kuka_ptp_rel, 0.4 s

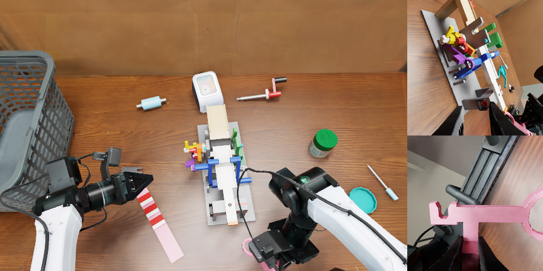R joints 26 77 51 -89 -25 -93, 72 -138 135, -51 21 -83, 82 42 -39, 14. L joints 21 71 43 -44 65 8, 265 184 196, 44 -80 -40, -25 -54 80, 24. Camera 20 36 866, 48 0 -88, -2 -100 -1

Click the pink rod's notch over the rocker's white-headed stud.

R: PTP_REL {A1 -5.59, A2 3.56, A3 -0.13, A4 0.03, A5 -4.61, A6 8.32}
R: GRIP(0.0)
L: GRIP(24.1)
